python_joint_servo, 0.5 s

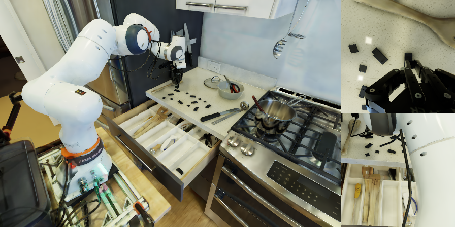R joints 21 59 -10 -66 11 124 86, 739 196 40, 0 1 -100, 98 22 0, 17. Camera -77 -525 638, 56 55 -62, 69 -72 -1
arm.servo_j([0.365, 1.022, -0.171, -1.157, 0.194, 2.168, 1.508])
arm.gripper.move(0.017)

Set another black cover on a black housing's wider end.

arm.servo_j([0.379, 1.028, -0.185, -1.149, 0.196, 2.164, 1.513])
arm.gripper.move(0.000)
